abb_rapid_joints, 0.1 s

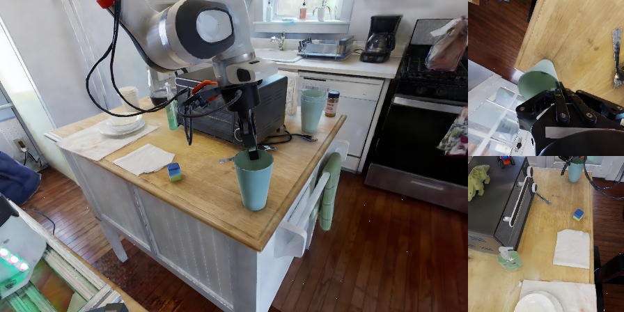R joints -59 11 23 -133 -29 146 51, 428 -339 118, -2 -24 -97, 89 44 -13, 3. Camera 12 -551 413, 71 46 -54, 52 -85 -4
MoveAbsJ [-58.5,10.5,22.8,-133.1,-29.1,146.3,50.6], vmax, fine, tool0;
g_MoveTo 3.0;

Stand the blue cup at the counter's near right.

MoveAbsJ [-58.6,10.2,22.9,-133.2,-29.0,146.2,50.6], vmax, fine, tool0;
